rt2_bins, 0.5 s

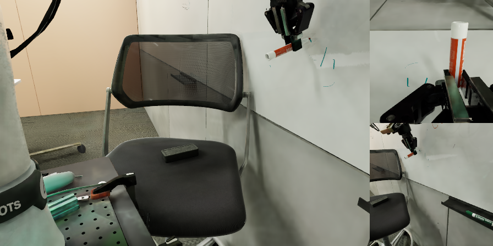R 605 61 315, 39 -7 -92, 17 99 0, 18. Camera 108 -356 347, 42 83 -36, 89 -45 0

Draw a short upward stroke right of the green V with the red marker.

0 128 128 138 129 134 128 255
